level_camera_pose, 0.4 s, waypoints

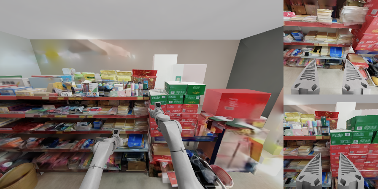R 117 357 715, -1 24 97, 100 1 1, 75. L -207 658 653, 0 64 77, 100 -3 2, 118. Base. Camera 335, 0 28 96, 100 0 0
R529589429499524597600501501075 L448665413500564577600497502118 B500500500

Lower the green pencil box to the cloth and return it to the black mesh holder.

R516557437499505600600500501075
